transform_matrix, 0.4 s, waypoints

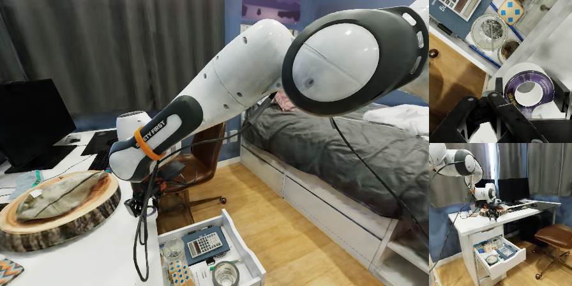R 628 417 22, 1 0 -100, -58 81 0, 52. Camera 99 420 478, 83 -40 -39, -44 -90 -2
matrix: -0.813 -0.582 0.007 0.628 -0.582 0.813 0.004 0.417 -0.008 -0.001 -1.000 0.022; gripper: 0.052

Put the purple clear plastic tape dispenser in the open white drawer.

matrix: -0.806 -0.591 0.000 0.625 -0.591 0.806 0.002 0.416 -0.002 0.002 -1.000 0.058; gripper: 0.012
